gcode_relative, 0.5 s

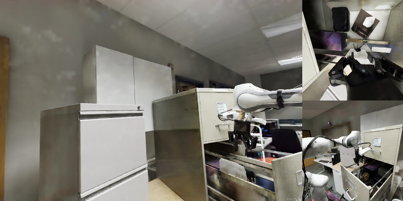R 333 -324 406, 14 -6 -99, -93 33 -15, 54. Camera 70 536 620, 73 -68 10, -68 -73 -5

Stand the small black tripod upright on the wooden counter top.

G91 G1 X0.6 Y-0.9 Z0.5 A0.0 B0.0 C0.0 S53.8
